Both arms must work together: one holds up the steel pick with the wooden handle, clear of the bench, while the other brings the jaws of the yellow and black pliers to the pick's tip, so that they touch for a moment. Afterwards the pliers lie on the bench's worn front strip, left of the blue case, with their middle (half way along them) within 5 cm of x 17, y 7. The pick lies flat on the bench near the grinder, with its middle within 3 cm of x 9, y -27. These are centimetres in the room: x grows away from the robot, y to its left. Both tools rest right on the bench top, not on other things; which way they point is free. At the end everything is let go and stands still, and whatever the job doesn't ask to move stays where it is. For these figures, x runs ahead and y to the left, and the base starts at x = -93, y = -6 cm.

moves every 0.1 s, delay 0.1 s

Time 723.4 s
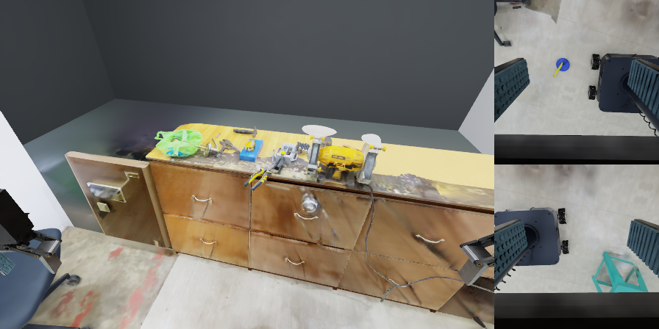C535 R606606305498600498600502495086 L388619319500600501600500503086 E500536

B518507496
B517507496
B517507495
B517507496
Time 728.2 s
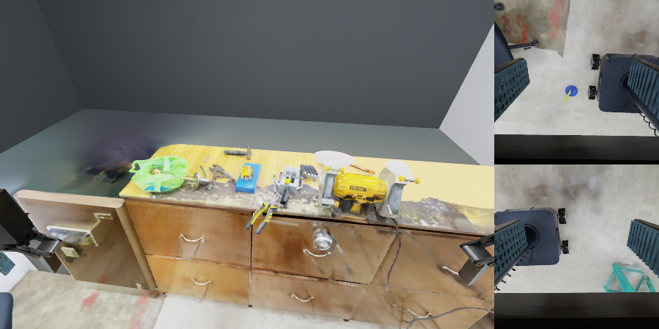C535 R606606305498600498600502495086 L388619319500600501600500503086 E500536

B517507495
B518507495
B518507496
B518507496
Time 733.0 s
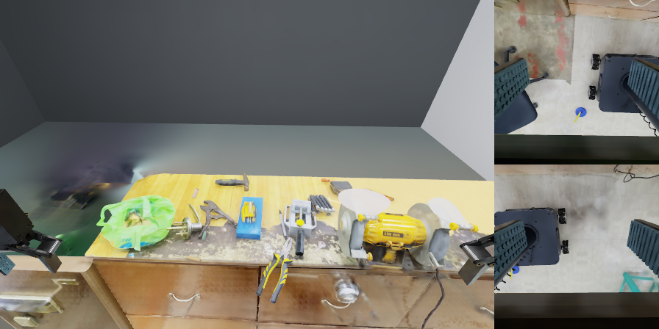C535 R606606305498600498600502495086 L388619319500600501600500503086 E500536

B518507496
B518507495
B517506495
B517506496
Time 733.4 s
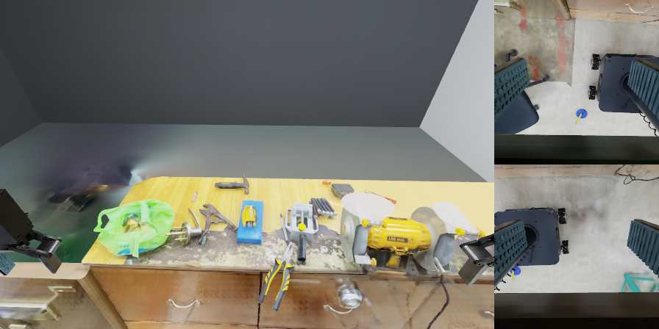C535 R606606305498600498600502495086 L388619319500600501600500503086 E500536

B517507496
B517507496
B518507496
B518507496
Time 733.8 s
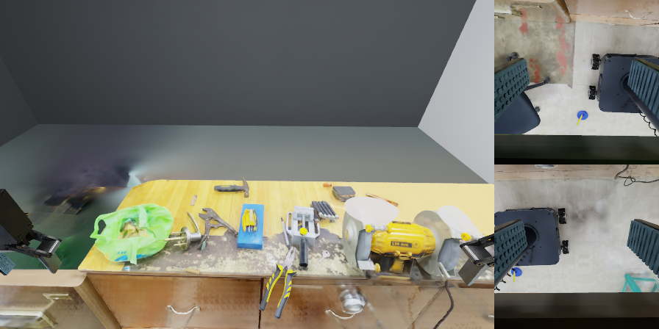C535 R606606305498600498600502495086 L388619319500600501600500503086 E500536

B518507495
B518507495
B517507496
B517507496
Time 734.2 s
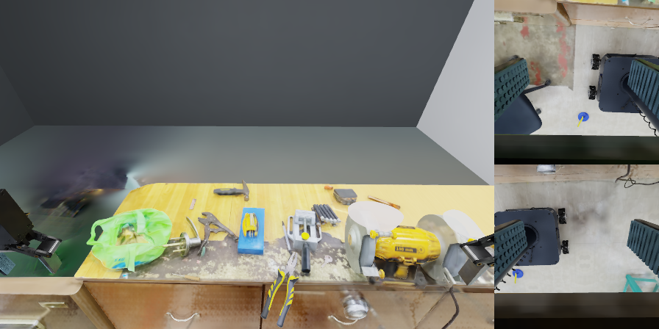C535 R606606305498600498600502495086 L388619319500600501600500503086 E500536

B517507496
B517507496
B518507496
B518507495
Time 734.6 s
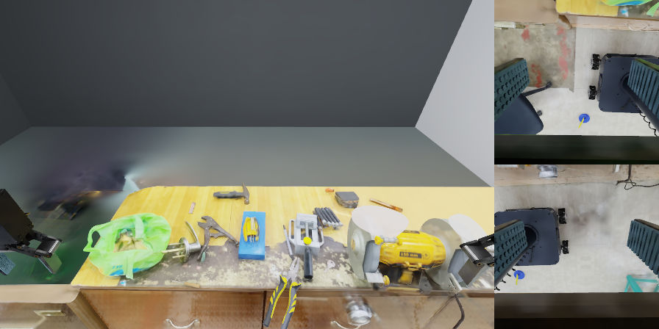C535 R606606305498600498600502495086 L388619319500600501600500503086 E500536

B518507495
B517507496
B517507496
B512505497
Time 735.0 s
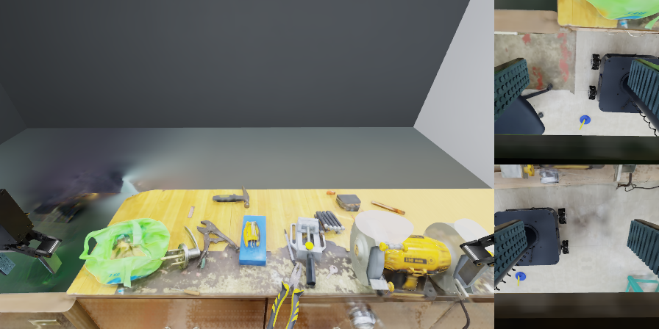C535 R606606305498600498600502495086 L388619319500600501600500503086 E500536

B508503498
hold
hold
hold
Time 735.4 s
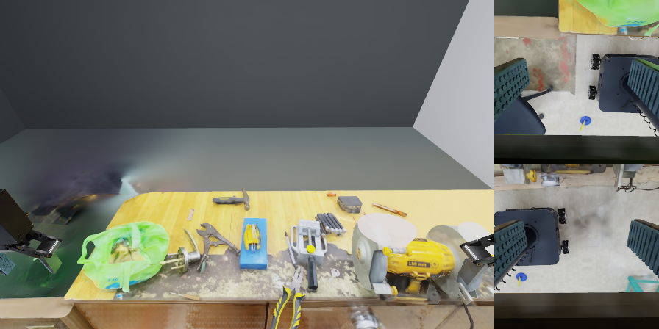C535 R606606305498600498600502495086 L388619319500600501600500503086 E500536

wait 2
R494500500 L505502500499497500500
R488500500500501500500 L511504501498494500500
R472500500500503500500 L526509503496486499489
R458500500500505500500 L540514504495479499489
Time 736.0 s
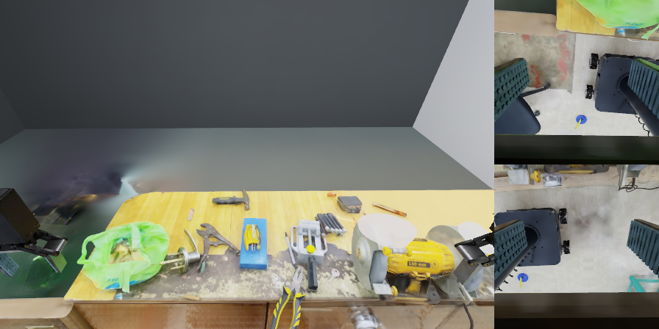C535 R602606305498600498600502493086 L392621319500600498599500513085 E500536

R451500499500504499500 L547516504494477499483
R447500499500504499500 L551518505493475497493
R445500499500504500500 L552518505493474496488
R446500499500504500500 L551518505494474496491
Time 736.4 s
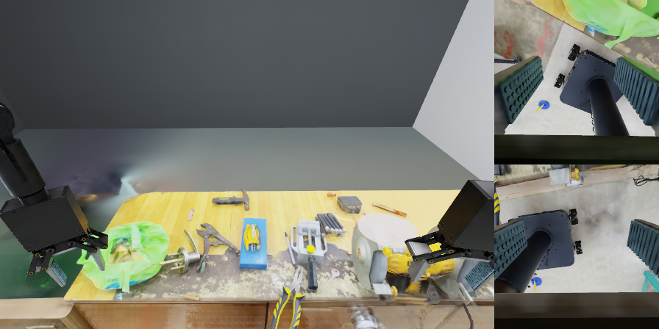C535 R581606305498600499599501484086 L412628321506599490587500550065 E500536

R448504501500504499500 L552518505495474496486
R451509502501504499500 L551518505495474495493
R458521508504505498495 L551518505495474494486
R466531515507505498495 L551518505496475494492
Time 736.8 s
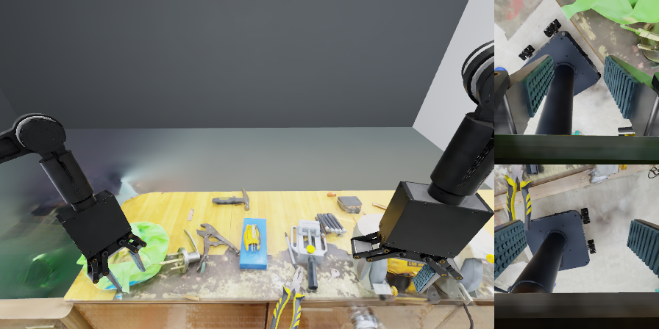C535 R559609306499600500597501476086 L434635324518598487559499581047 E500536

R470537518508504498492 L547519505498477494488
R472540519508505497500 L543520504498479494494
R471542519508505496495 L532523503499486496495
R471541519508505496500 L522525502499492498500
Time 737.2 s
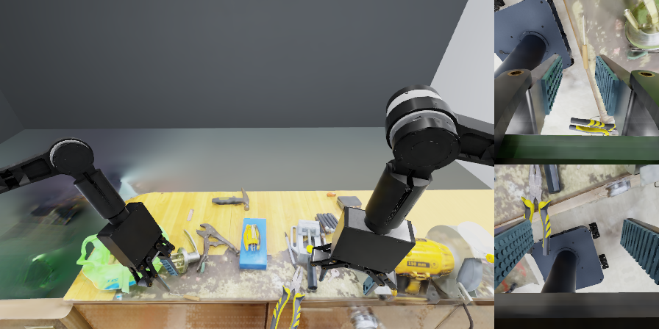C535 R546625315503599512594501467077 L453644326531595492528499596031 E500536

R472541518507504497495 L517526501499494499500
R473540515506504497500 L514525501500496499500
R477535510504503498500 L510518501
R481532505502501499500 L506511500500498499500
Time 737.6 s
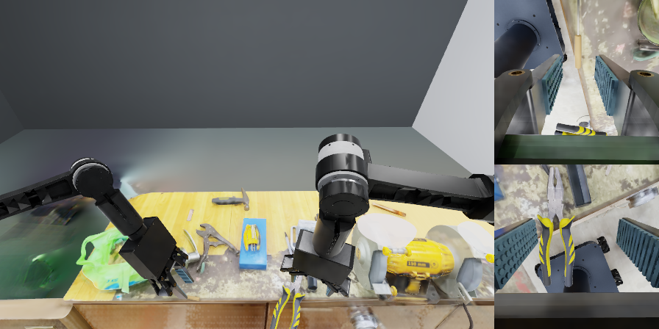C535 R535641322509597522592501460071 L461654327533594494520499598031 E500536

R485529504501502499500 L503505500
R486526503
R490518501
R493511500501500500500
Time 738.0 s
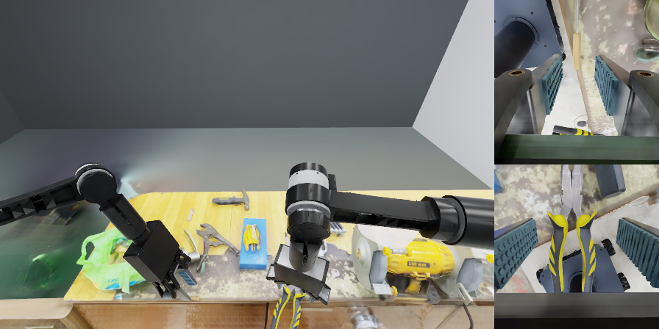C535 R529653324511597523591500458071 L462656327534594494519499598031 E500536

R497505500
R499502499
hold
hold
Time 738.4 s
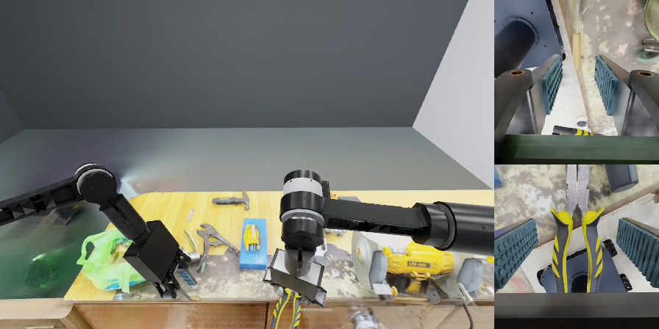C535 R527655325511596524591500458071 L462656327534594494519499598031 E500536

R500503500 L500503500
R500507500 L501506499500501500500
R500511500 L501509499
R500514500 L501511499
R500513500 L501511499
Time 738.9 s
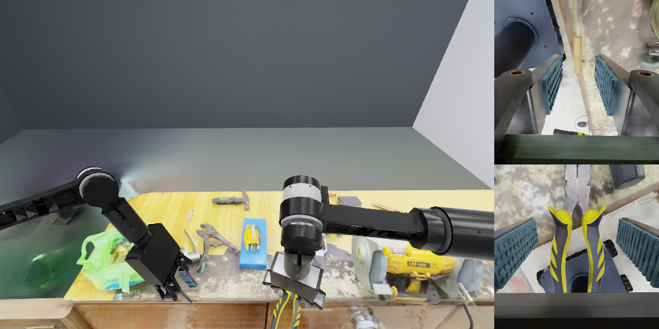C535 R528658325511596524591500458071 L462659327534594494519499598031 E500536

R500510500 L500509499
R500508500 L500506500
R500505499 L500503500
R500502499
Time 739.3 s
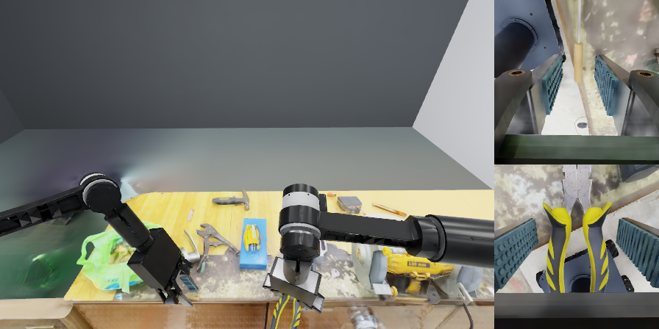C535 R528662325511596524591500458071 L462662327534594494519499598031 E500536

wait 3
R500501500 L500501500
R500502500
R500502500 L500501500
R500502500 L500502500
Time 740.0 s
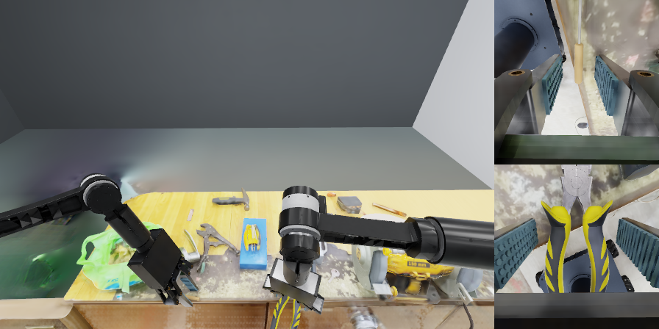C535 R528663325511596524591500458071 L462662326534594494519499598031 E500536

R500502500 L500503500
R500502500 L500502500
R500500500
R500500500
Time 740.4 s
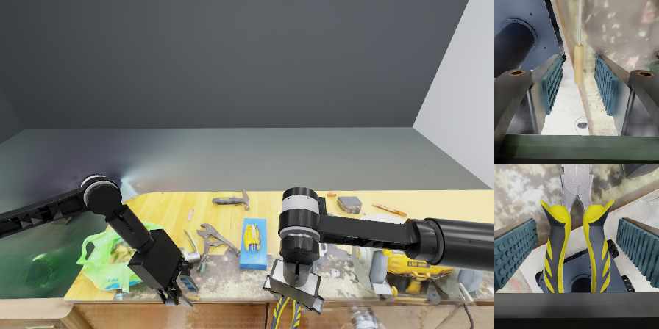C535 R528664325511596524591500458071 L462663327534594494519499598031 E500536

L500499500
L499498500
hold
L500499500
R500499500
R500499500500500500460 L500499500500500500469
R500500500500500500460 L500500500500500500469
R500500500500500500460 L500500500500500500481
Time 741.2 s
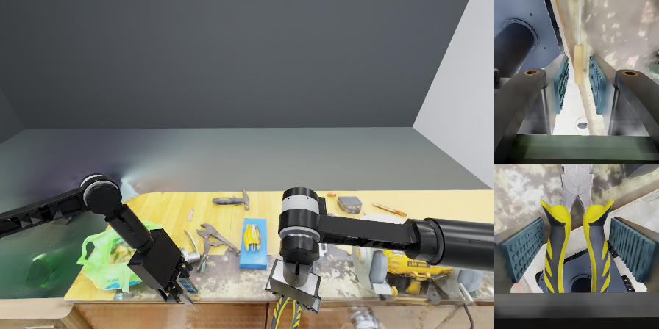C535 R528664324511596524591500458055 L462663327534594494519499598014 E500536

R500500500500500500460 L500500500500500500494
R500499500500500500460 L500500500500500500494
R500500500500500500460 L500500500500500500494
hold
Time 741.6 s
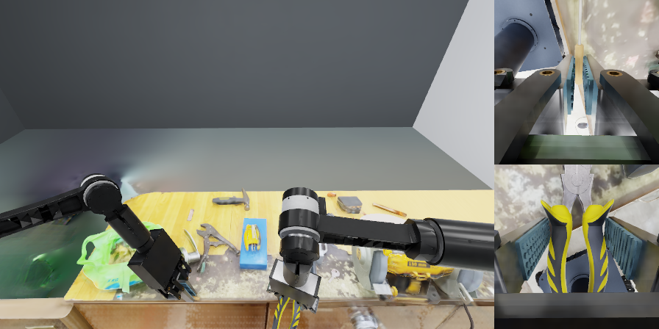C535 R528664324511596524591500458051 L462663327534594494519499598007 E500536

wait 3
R500498500 L500498500
R500495500 L500496500
R500487501 L500488500
R500480501 L500480500
R500471501500497500490 L501472501500497500494
R500465502501494500490 L502467502500494501493
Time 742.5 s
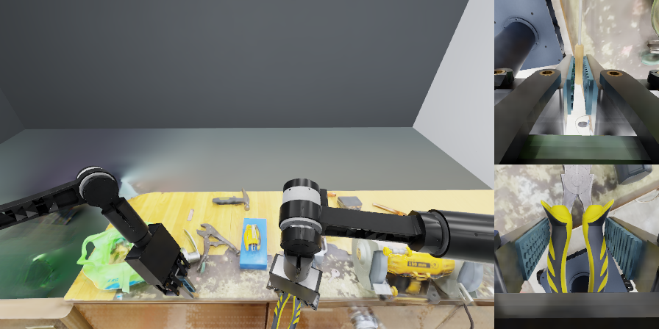C535 R527658324510597524591500459051 L462656326534594494519499598007 E500536

R500465504501485500490 L507469505500484502493
R501468505501476500490 L511472507500475502493
R502476507502472500490 L513480509501471503493
R503486507502470500490 L514488510501469504493
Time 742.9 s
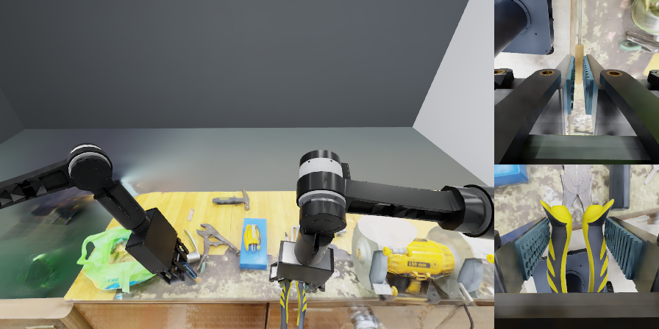C535 R527644325504596527599500486051 L465644329532595503488501599007 E500536

R504491507502469500490 L515493510500468503493
R505493507501468501490 L515497510499468503493
R505494507501467501490 L515498509498468503494
R505495506501468501490 L515498509498468503493
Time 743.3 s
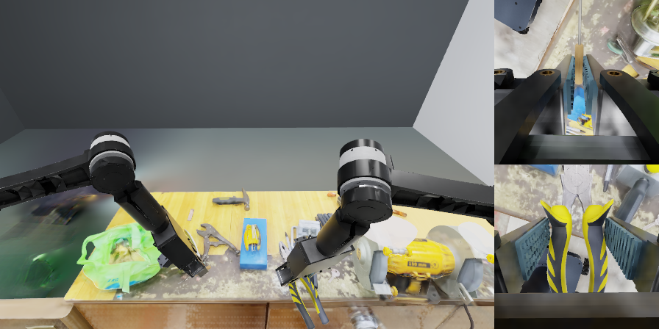C535 R529640328490596527593500537051 L472641333522596516440501580007 E500536

R505495506501469502490 L515498508498468503493
R505495507501468502490 L515498508498468502493
R504495506501468501490 L515498508498469502493
R504494505500468502490 L515498509497468502493
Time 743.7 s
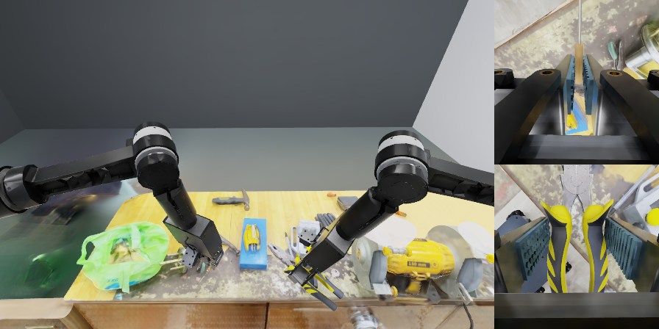C535 R530637331476595521561499579051 L477640337510598520408501540007 E500536

R505494505500467502490 L516498508497467501493
R505495505500468502490 L516499508497467501493
R503496504499471501490 L515498509496467500493
R501497504499473501490 L515498508496467499493
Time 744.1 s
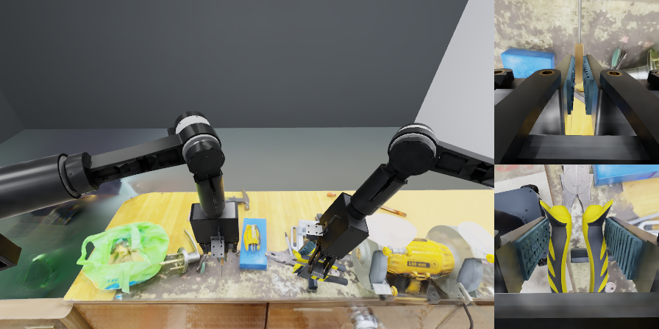C535 R533635333468594506515498599051 L483639342499599517401501488007 E500536

R495499503499482501490 L516498507497468499493
R491502503499492501490 L516498507497469499493
R489504502500496500490 L512499505498477499493
R487505501 L508500503499484499493
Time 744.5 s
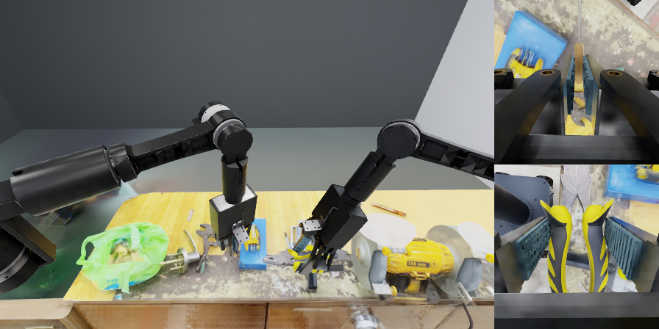C535 R531635334466594498492499600051 L489638345494599511417501444007 E500536

R490503501 L504500501499492500493
R494502501
R498501501
hold
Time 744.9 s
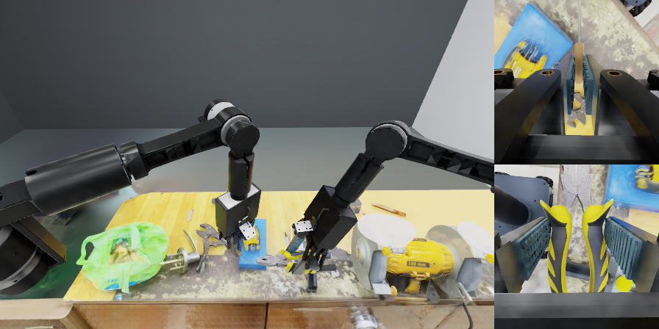C535 R527636335466594498491499600051 L491638346493599509424501435007 E500536

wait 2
R499501500
R498501500
R498501500
R497501500
R497501500
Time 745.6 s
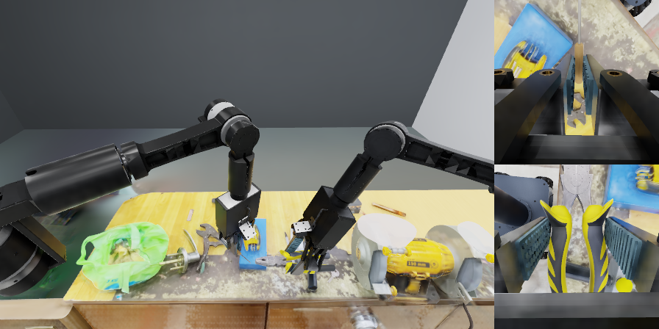C535 R527637335466594498491499600051 L491638346493599509424501435007 E500536

R498501500
R498501500
R498501500
R498501500
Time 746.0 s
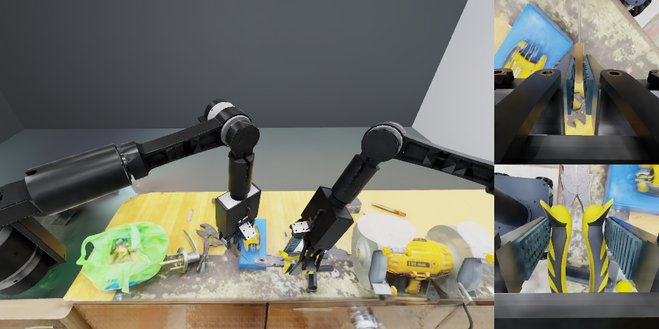C535 R526637335466594498491499600051 L491638346493599509424501435007 E500536

R498501500
R498501500
R497501500
R497501500
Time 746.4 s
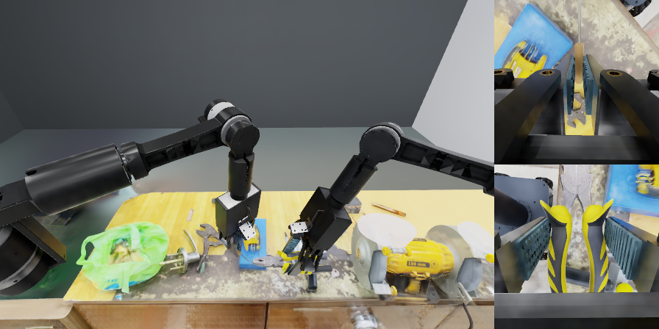C535 R525638335466594498491499600051 L491638346493599509424501435007 E500536

R498501500
R498501500
R498501500
R498501500
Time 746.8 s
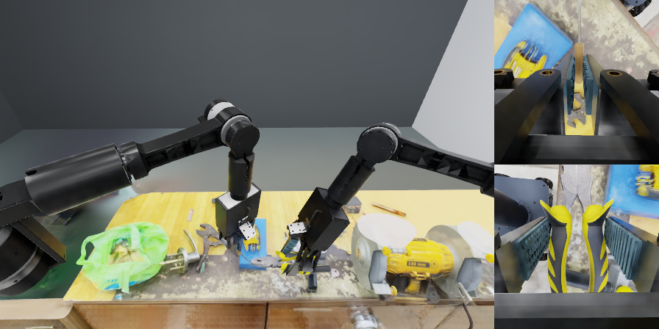C535 R524638335466594498491499600051 L491638346493599509424501435007 E500536

R498501500
R498501500
R497501500
R497501500
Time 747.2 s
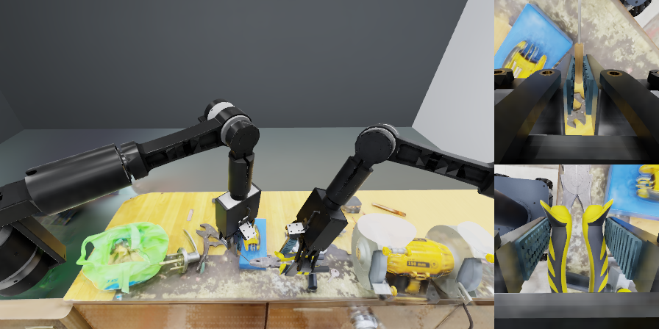C535 R523638335466594498491499600051 L491638346493599509424501435007 E500536

R498501500
R498501500
R498501500
R499502500
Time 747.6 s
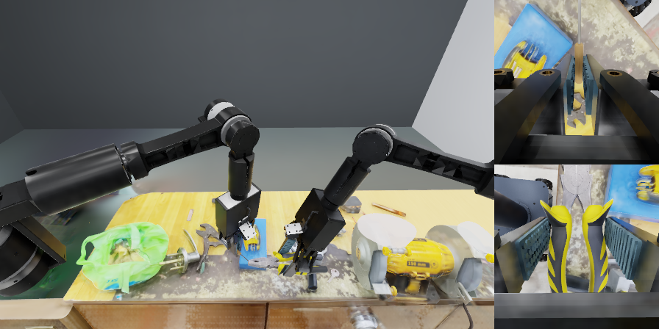C535 R522639335466594498491499600051 L491638346493599509424501435007 E500536

R500502501
R500502501
R499502501
R499502501
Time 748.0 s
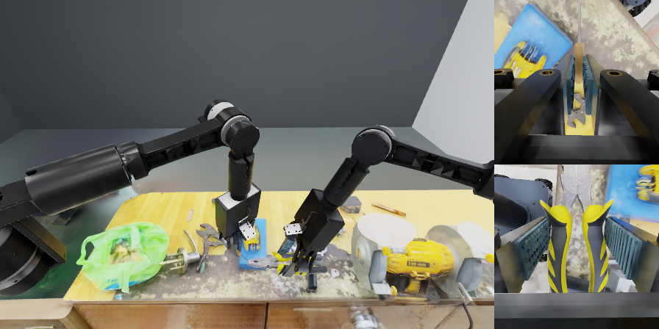C535 R522639335466594498491499600051 L491638346493599509424500435007 E500536

hold
R500501501
R500502502
R500502502
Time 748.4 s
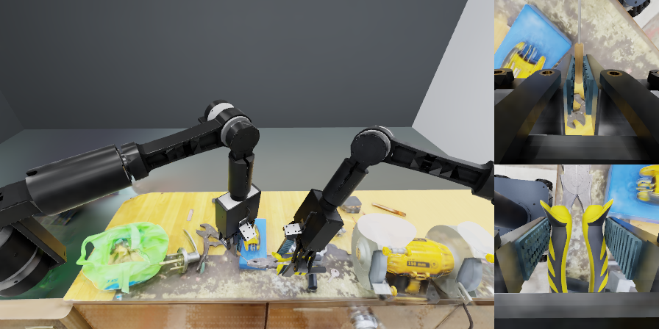C535 R522640336466594497491500600051 L491639346493599509424500435007 E500536

R500502501
R500503501
R500500500
R500500500
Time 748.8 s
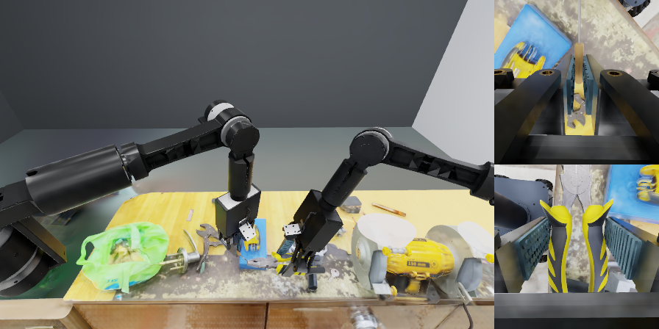C535 R522640336466594497491500600051 L491639346493599509424500435007 E500536

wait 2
R501499500
R502498500 L499500500500502500493
R503497500 L491499499501511500493
R504495499 L484499497502519501493
R496498499 L477499496503526502493
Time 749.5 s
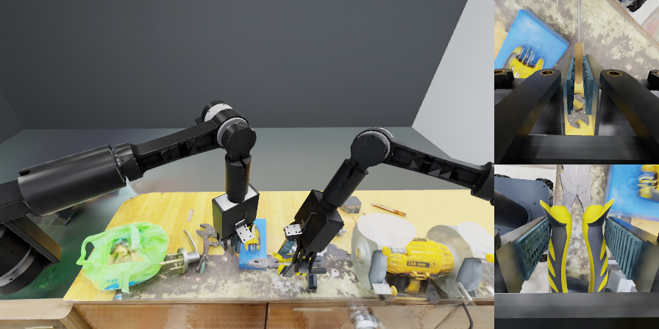C535 R523640336466594497491500600051 L489639344494599510417500445007 E500536

R487501500 L473498495504532502493
R473505499500501498490 L470498496504533501493
R462508498500502497490 L469498496504533500493
R456509497500501498490 L469498495504533499493
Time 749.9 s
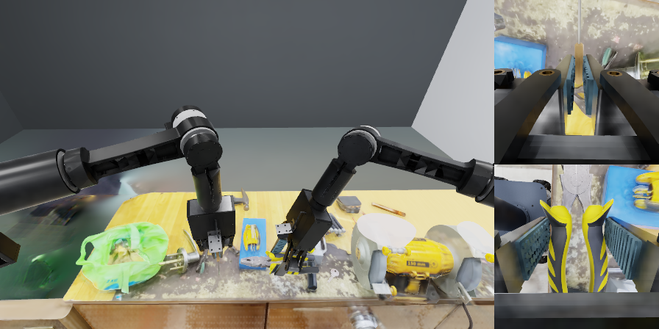C535 R515641336468595498493500600051 L478638342498598518400500491007 E500536

R456510497500501498490 L471498494504533499493
R456510497501502498490 L470498495504533499493
R456509497501501498490 L470498495504533499493
R457509497500501498490 L470498495503532498493
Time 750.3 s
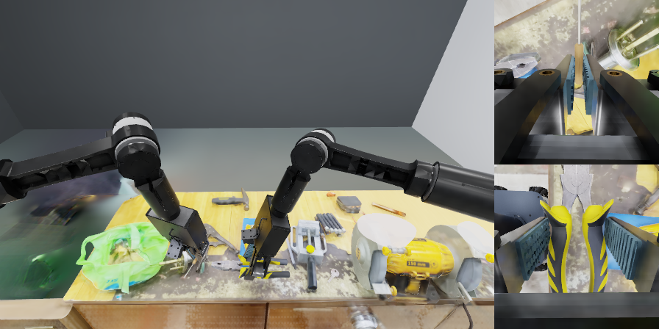C535 R497645336471596500497499600051 L466637340510597522409499542007 E500536

R456510496500502498490 L469499496503531497493
R461513495 L469498496503531496493
R469515496500500499490 L471498494502532496493
R479520498 L471499494501531496493
